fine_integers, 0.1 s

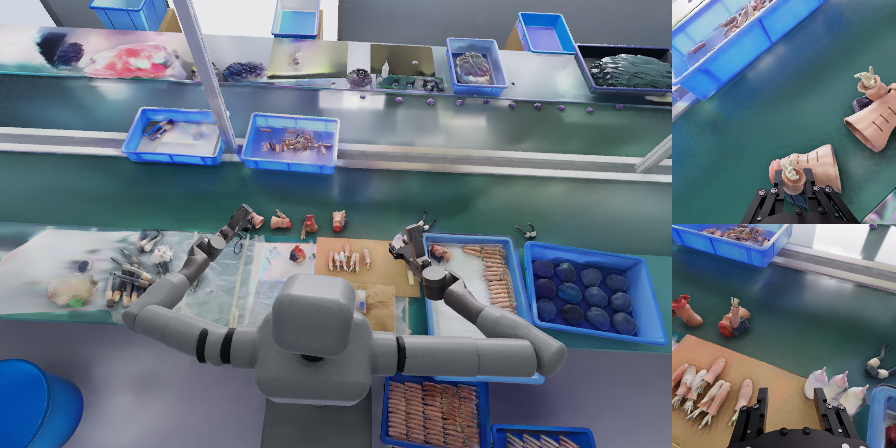R 424 -259 159, 76 31 -57, 37 -93 0, 45. L 579 323 28, 80 -29 -53, -52 -77 -36, 20. Camera -167 -36 1328, 49 0 -87, 5 -100 2
42355,-25945,15915,-25888,-4999,-13504,4547,57908,32284,2778,-24995,10362,-15001,1976

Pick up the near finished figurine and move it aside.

42352,-25967,15896,-25893,-4992,-13497,4633,57880,32274,2784,-24997,10259,-14981,0
